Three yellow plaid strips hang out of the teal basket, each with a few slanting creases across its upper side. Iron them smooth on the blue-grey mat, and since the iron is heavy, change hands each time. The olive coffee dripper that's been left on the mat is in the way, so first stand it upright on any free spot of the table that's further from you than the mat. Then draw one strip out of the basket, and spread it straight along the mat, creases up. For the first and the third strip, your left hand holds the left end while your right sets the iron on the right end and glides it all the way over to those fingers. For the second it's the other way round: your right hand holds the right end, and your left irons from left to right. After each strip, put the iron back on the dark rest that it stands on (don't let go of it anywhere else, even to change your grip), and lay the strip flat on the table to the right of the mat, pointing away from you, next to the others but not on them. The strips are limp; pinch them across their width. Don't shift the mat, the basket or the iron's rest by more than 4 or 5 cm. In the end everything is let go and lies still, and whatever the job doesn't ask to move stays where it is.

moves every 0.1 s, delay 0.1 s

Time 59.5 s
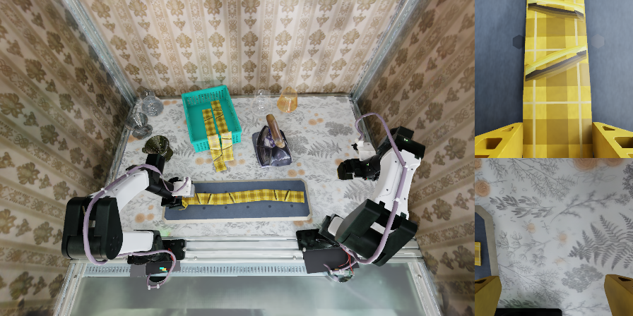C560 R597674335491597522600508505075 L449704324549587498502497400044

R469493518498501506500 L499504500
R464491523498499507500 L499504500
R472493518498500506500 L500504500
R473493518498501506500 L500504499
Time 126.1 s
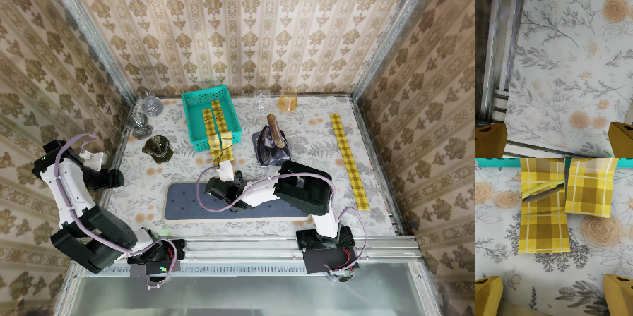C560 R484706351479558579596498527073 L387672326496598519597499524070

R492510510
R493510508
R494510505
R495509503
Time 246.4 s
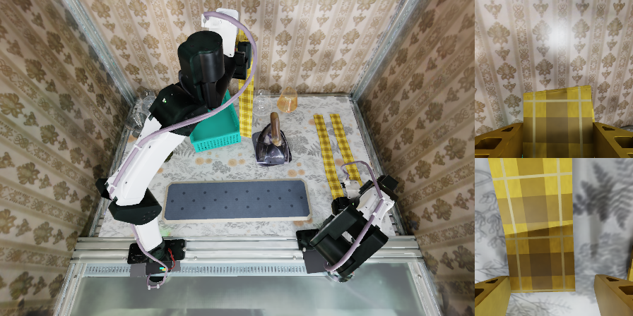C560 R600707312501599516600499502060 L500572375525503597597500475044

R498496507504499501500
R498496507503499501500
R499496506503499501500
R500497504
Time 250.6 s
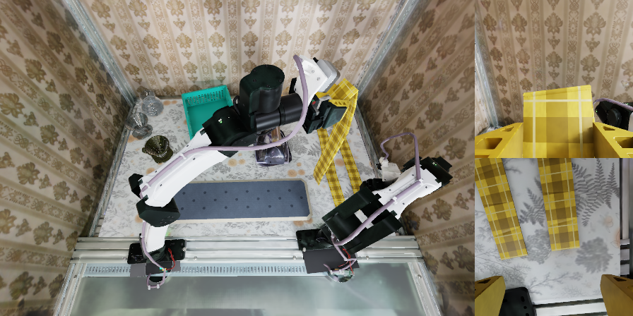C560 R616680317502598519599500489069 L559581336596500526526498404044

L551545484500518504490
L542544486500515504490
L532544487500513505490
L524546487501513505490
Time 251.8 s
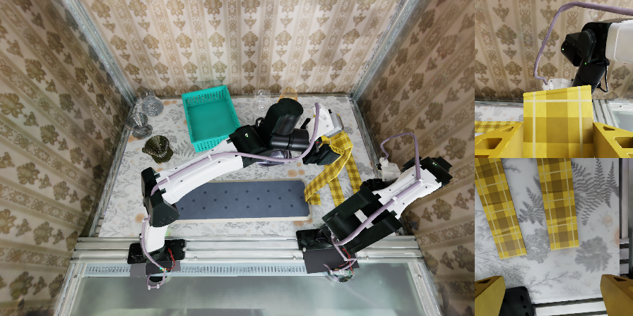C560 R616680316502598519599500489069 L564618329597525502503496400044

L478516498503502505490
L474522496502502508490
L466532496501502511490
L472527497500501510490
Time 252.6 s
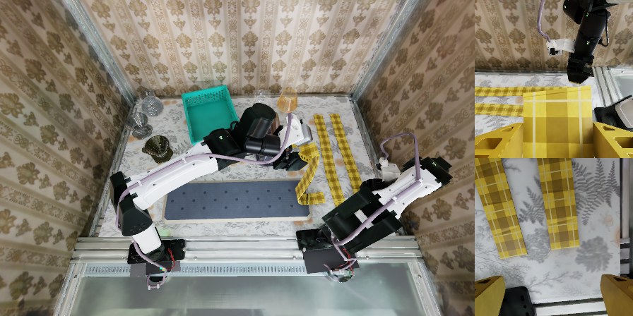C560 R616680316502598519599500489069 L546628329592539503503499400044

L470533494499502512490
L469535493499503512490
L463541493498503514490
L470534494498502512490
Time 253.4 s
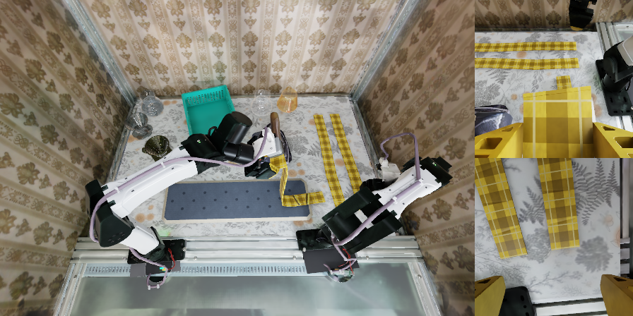C560 R616680316502598519599500489069 L527642329583556504504501400044

L470534492497503510490
L468537491497503510490
L462542491497503511490
L470534491497503510490
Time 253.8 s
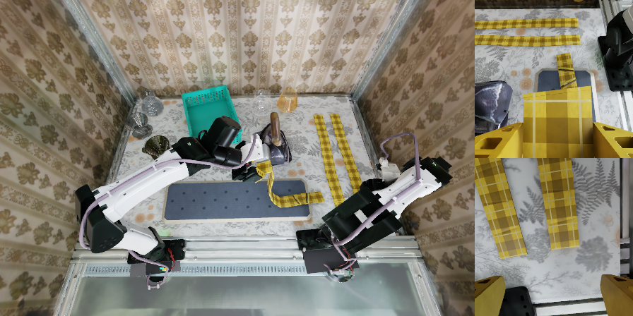C560 R616680316502598519599500489069 L517650329578562504504501400044

L470534490497503509490
L468535490497503509490
L461541490496503510490
L470534491496503508490
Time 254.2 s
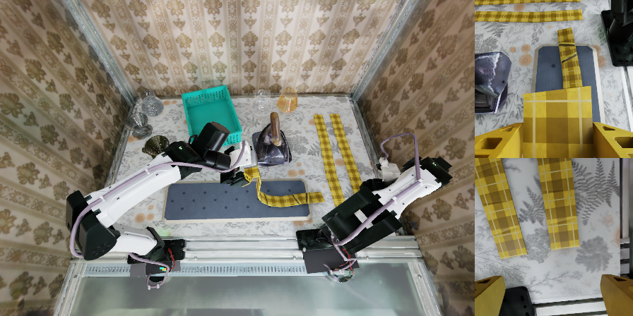C560 R616680316502598519599500489069 L507657329574568505505502400044

L471534489496504508490
L469536487495504508490
L462540487495503509490
L469534487495503508490
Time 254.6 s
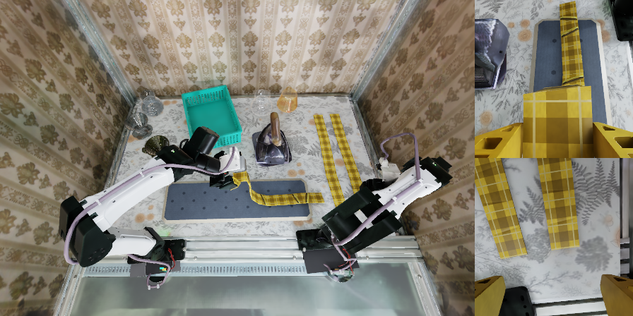C560 R616680316502598519599500489069 L498664329569572505505502400044

L470534486495504507490
L469535486495504507490
L462540486494503508490
L470533486494504507490
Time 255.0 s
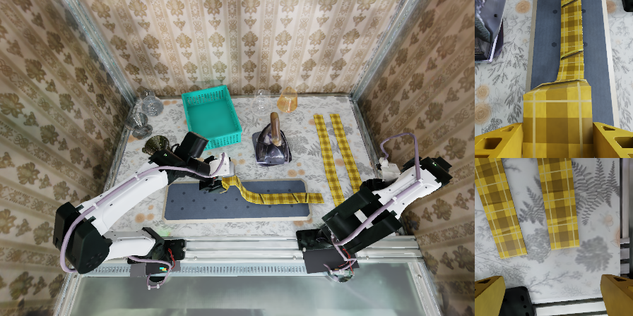C560 R616680316502598519599500489069 L488672329565576506505503400044

L471533484494504507490
L469535483494505507490
L463540482493504508490
L470533483493504507490
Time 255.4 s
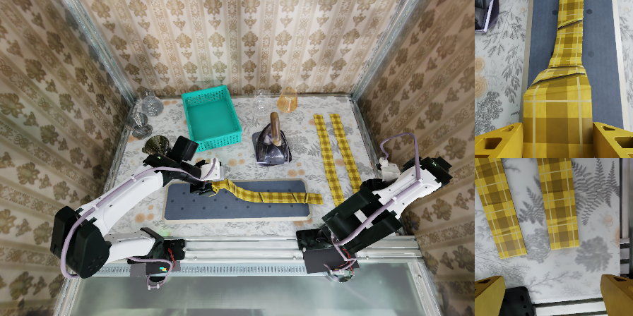C560 R616680316502598519599500489069 L478680329561579506505503400044

L471532482493504506490
L469533481494504506490
L462538480493504507490
L471532481493504506490
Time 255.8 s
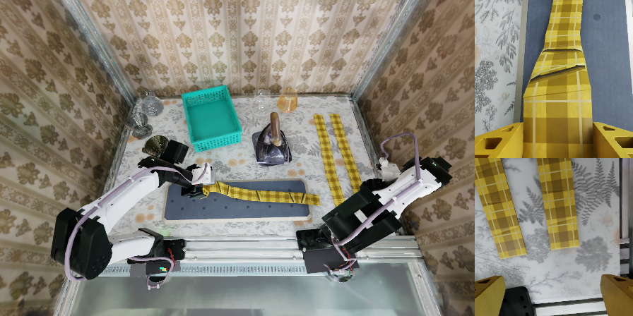C560 R616680316502598519599500489069 L469687329556582506506504400044

L472530481493505505490
L473531480493505505490
L471533479492503505490
L476531478491504505490
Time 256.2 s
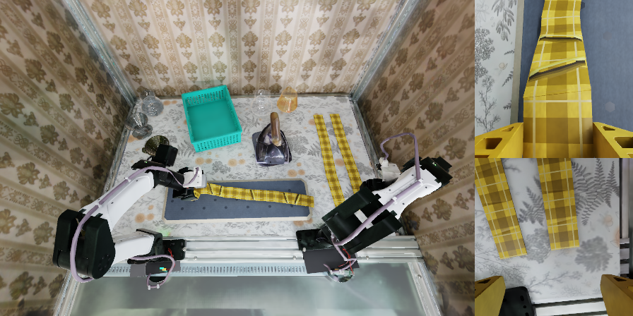C560 R616680316502598519599500489069 L460692330554584508505507400044

L481528479490504505490
L486525479490504504490
L487524478489503504490
L488523478489502504490
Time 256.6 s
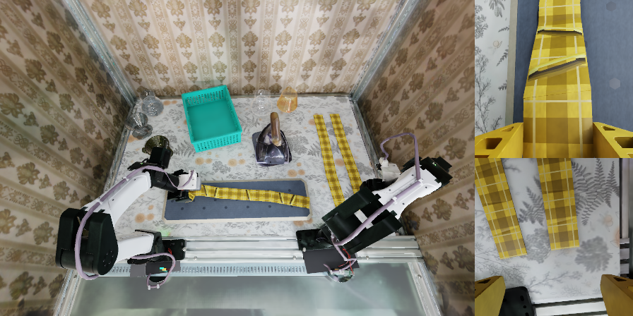C560 R616680316502598519599500489069 L456695330552585508503508400044

L488523478489502504490
L488523478489501504490
L488523478489501503490
L488523478489501503490
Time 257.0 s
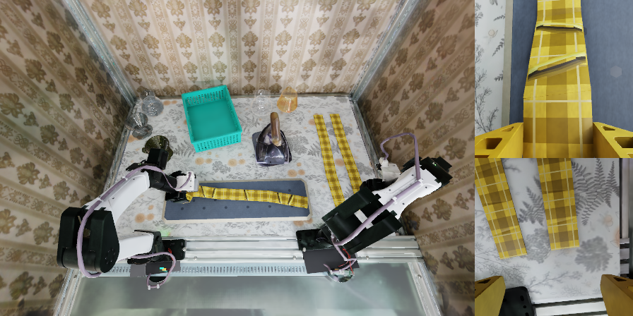C560 R616680316502598519599500489069 L453697329551585508503508400044

L490521479489501503490
L494519479489502503490
L496517479489502502490
L497516479489501502490
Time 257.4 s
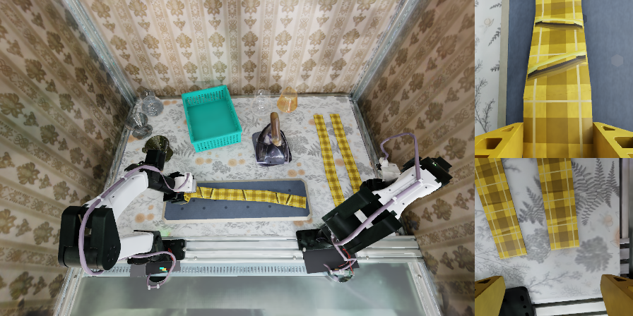C560 R616680316502598519599500489069 L452698329551586508502508400044

L497516479489501502490
L497516479489501502490
L497513481490500502490
L498508486493500501490
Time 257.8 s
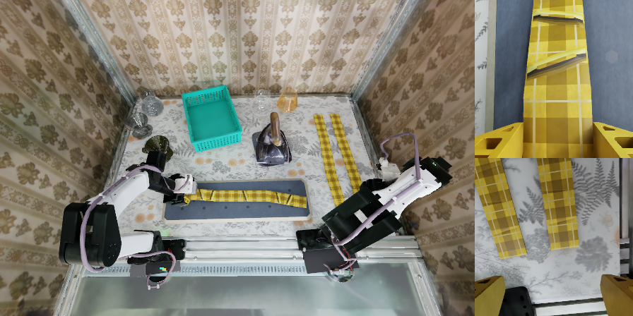C560 R616680316502598519599500489069 L451701326550587503501503400044

L499503490495500501490
L499502494497500501490
L500501496
hold
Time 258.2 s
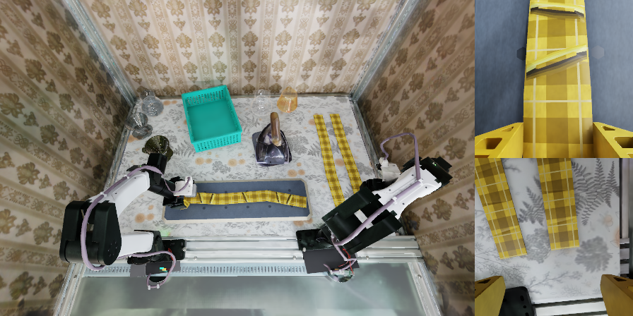C560 R616680316502598519599500489069 L451702324549587500501499400044

hold
hold
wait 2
R494498505500500501500 L499500501
R487497510501499502500 L498500501
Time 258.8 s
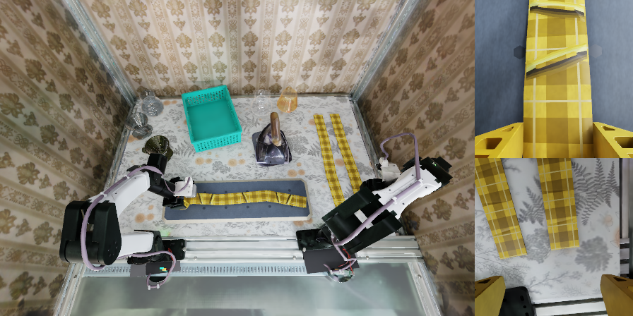C560 R616680317502598519599500489069 L451702324549587499501499400044

R477494519501500504500 L497501501
R469492523501501505500 L496501501
R465491524501502506500 L495502501
R464489523501504507500 L495502501
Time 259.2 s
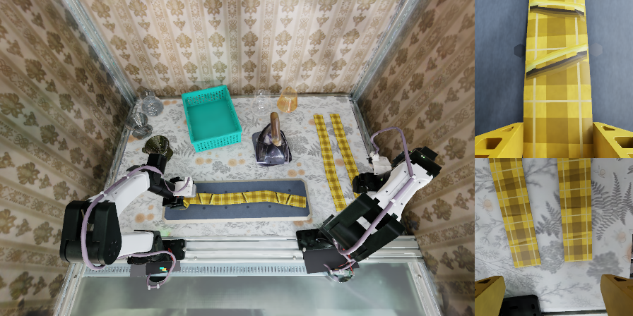C560 R608679324499598520600502496069 L450703324549587500502498400044

R464488524500505508500 L495502501
R465486525501506508500 L495502501
R465484527501506508500 L494502500
R465485528501506508500 L494501500
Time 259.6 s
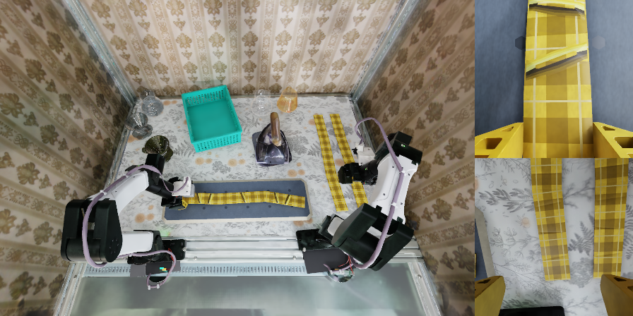C560 R597676332495598521600506498069 L449703324549587500502498400044

R464487528500505509500 L495501500
R464488529500506509500 L495502500
R465487530500506509500 L495502501
R465487532501505508500 L495502501
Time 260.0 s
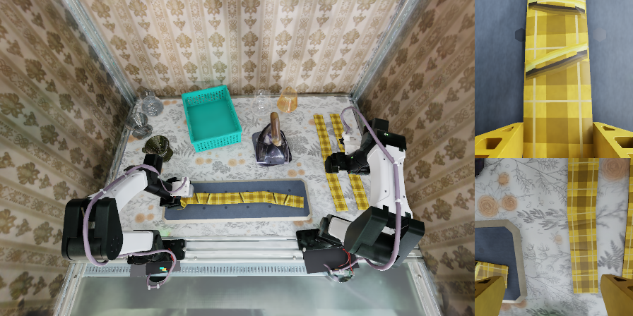C560 R585674340489597521599511499069 L447704324549587500503498400044

R465486533501505508500 L495501501
R465486534502505508500 L495501501
R465486536502504508500 L495501501
R465486537503504508500 L495501501
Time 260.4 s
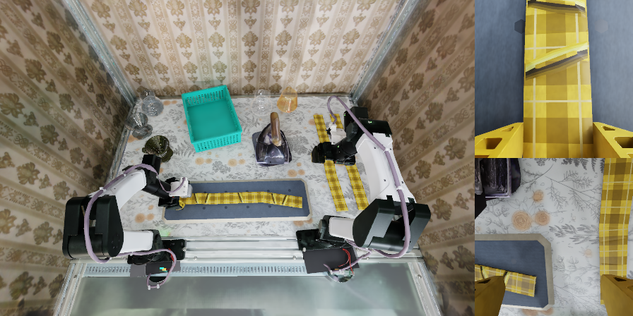C560 R575671348484597520599517499069 L446704325549587500502498400044

R464487537503504508500 L495500501
R464487537503503508500 L494500501
R463487538503503508500 L494500501
R462487539503503507500 L495500501
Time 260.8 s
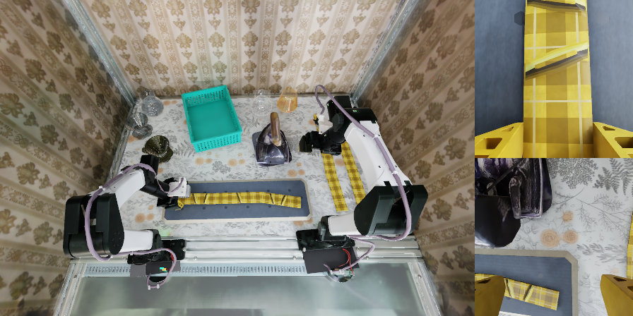C560 R564668358479596521598521499069 L444705324549587499503498400044

R462488538503503507500 L495500502
R464490536502503506500 L496500502
R469492532502503505500 L497500502
R473494528501502504500 L498499502
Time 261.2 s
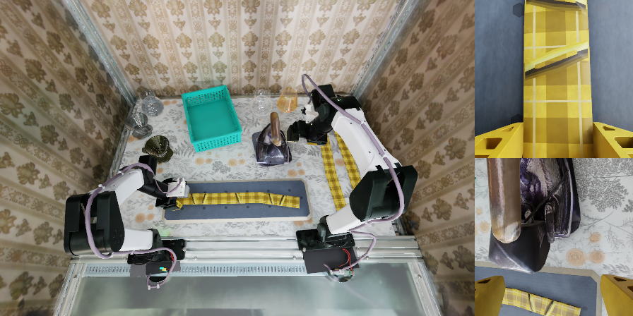C560 R553666367476595522597525499069 L443705324549587499502498400044

R477495524501502504500 L498499502
R481495522501502503500 L498499502
R484496518501502503500 L498499502
R486496516502502502500 L498498502
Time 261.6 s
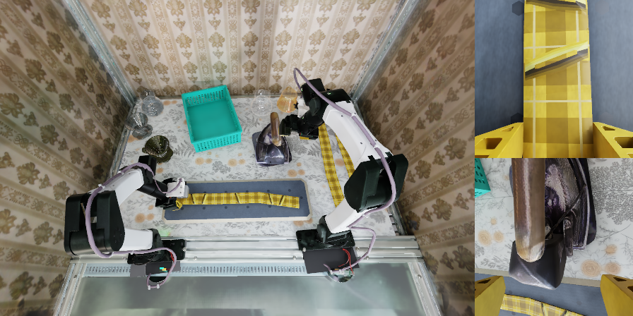C560 R548665371474594522596526499069 L443705324549587499502498400044

R487497515 L499498502
R488497516 L499498502
R488498517 L500498503
R489498518 L500498503
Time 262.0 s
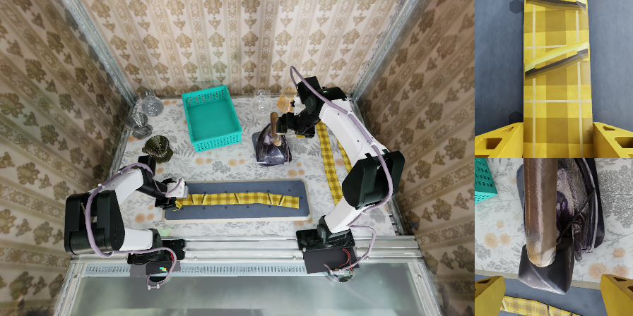C560 R545665373474594522596527498069 L443705324549587499501498400044

R490498516 L500498503
R493498515 L500499502
R495499512
R496499511
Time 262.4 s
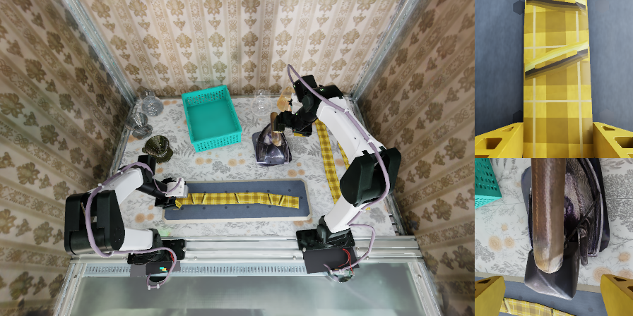C560 R544665374473594522596528498069 L442705325549587499501498400044

R496499511
R496499511
R497499509
R498499506
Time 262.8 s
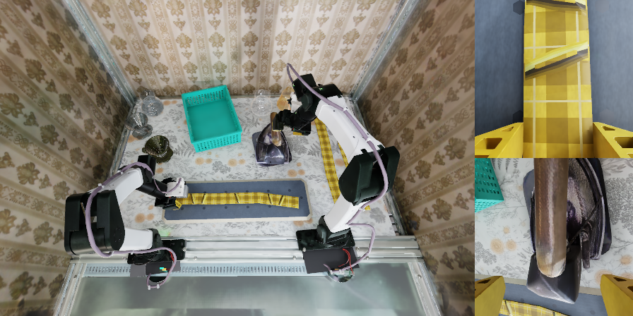C560 R543665376473593523596528498069 L442705325549587499501498400044

R500499503
hold
hold
hold
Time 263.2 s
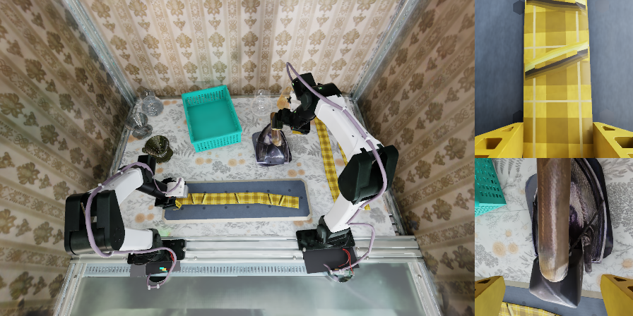C560 R543664377473593524596529498069 L442705325549587499501498400044

hold
R498509504
R495517507
R491530511
R490538510
R491541509
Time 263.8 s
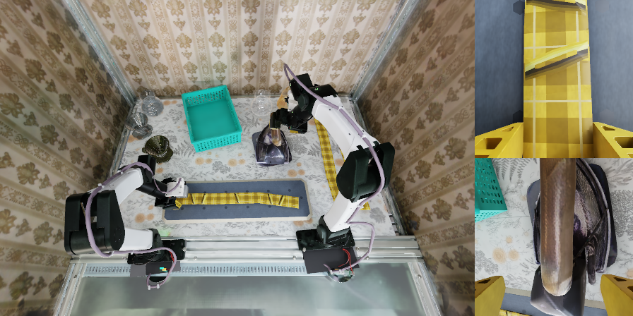C560 R540670380473593525596529498069 L442705325549587499501498400044

R495529506
R496523505
R496521503
R496523501
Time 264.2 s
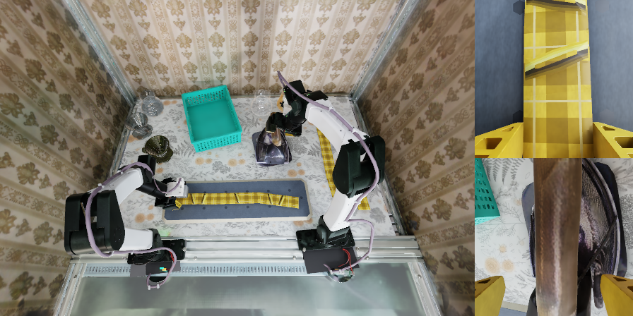C560 R538676383472593526596529498069 L442705325549587499501498400044

R497525500
R498522499
R499518498
R499517497
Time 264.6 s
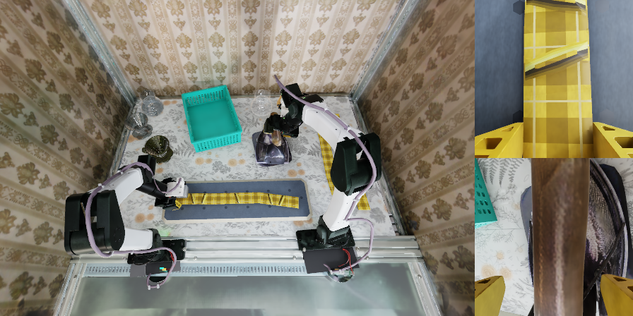C560 R537681384472593526596529498069 L442705325549587499501498400044

R500518497
R500519496497501499500
R500519495496501499500
R501516495497501499500
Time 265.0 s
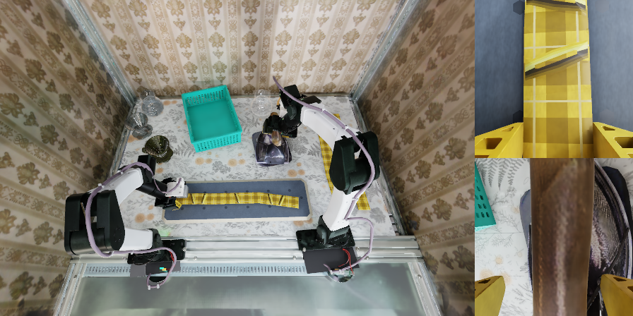C560 R536683385472592526596529498069 L442705325549587499501498400044

R501513494497500499500
R502512493497500499500
R502511493497500499500
R502511493497500499500
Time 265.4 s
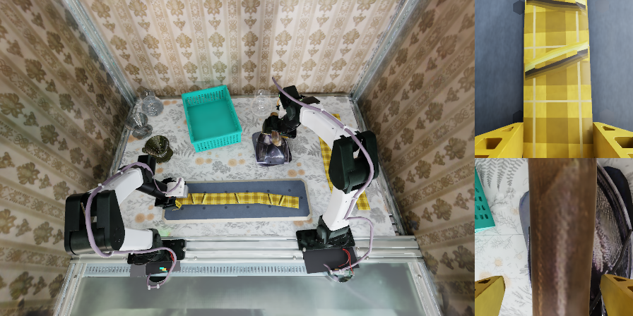C560 R536683386472592526596529498069 L442705325549587499501498400044

R502512492497500499500
R502510493497500499500
R501505496
hold
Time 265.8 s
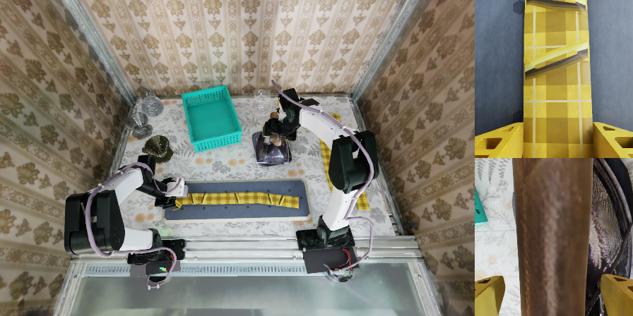C560 R536686384473593524596529497069 L442705325549587499501498400044

hold
hold
R500500499500500500460
R500500499500500500460
R500500499500500500460
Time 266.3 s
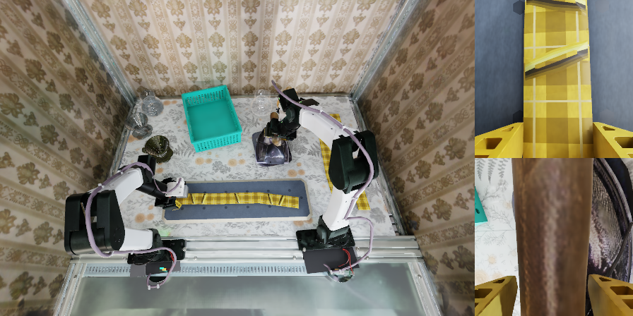C560 R536686384473593524596528497037 L442705325549587499501498400044

R500500500500500500464
R500500499500500500464
R500500499500500500464
hold
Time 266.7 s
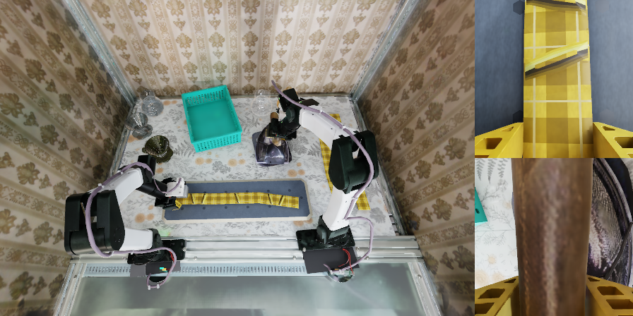C560 R536686384473593524596528497037 L442705325549587499501499400044

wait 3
R500493500499500500490
R500486499
R500469499496500500490
R500452500495500500490
R500446500496500500490
R501441500
R500443503506500503490
